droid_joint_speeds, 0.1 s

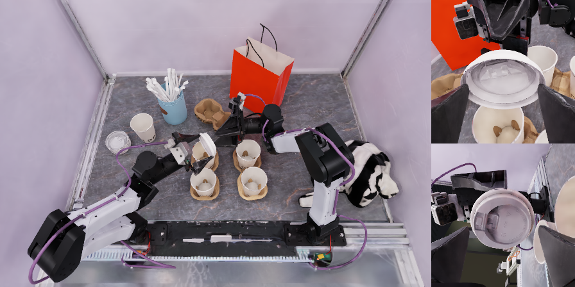R joints 26 111 53 67 -69 90, 276 25 203, -10 99 6, 13 7 -99, 85. L joints -35 55 15 43 22 12, 239 69 207, 55 -84 6, -81 -54 -23, 79. Camera -172 4 953, 49 3 -87, 1 -100 -3

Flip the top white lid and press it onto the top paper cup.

[0.08, -0.01, -0.01, -0.02, 0.08, -0.02, 0.00, 0.00, -0.01, 0.00, -0.07, 0.03, 0.00, 0.03]
